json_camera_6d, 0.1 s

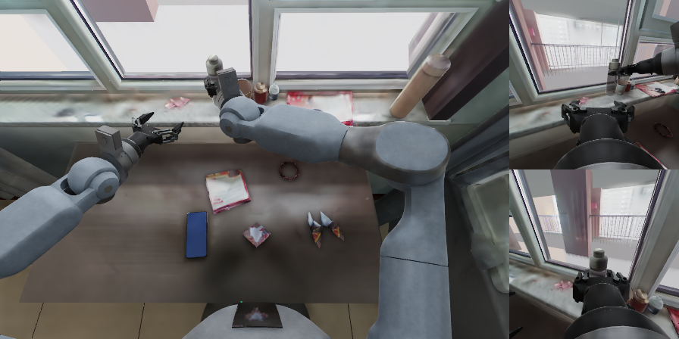R -125 -305 797, -31 -62 72, 94 -31 14, 48. L -267 -162 769, 32 -62 71, 94 31 -15, 103. Camera 906, -1 -43 -91
{"right": {"position": [-0.125, -0.305, 0.797], "rotation": [-0.135, -0.722, -0.678, 0.941, -0.308, 0.140], "gripper": 0.048}, "left": {"position": [-0.267, -0.162, 0.769], "rotation": [0.127, -0.718, -0.684, 0.938, 0.312, -0.153], "gripper": 0.103}}

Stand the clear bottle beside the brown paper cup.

{"right": {"position": [-0.123, -0.312, 0.800], "rotation": [-0.137, -0.720, -0.680, 0.941, -0.308, 0.137], "gripper": 0.005}, "left": {"position": [-0.269, -0.163, 0.767], "rotation": [0.128, -0.716, -0.686, 0.938, 0.313, -0.152], "gripper": 0.103}}
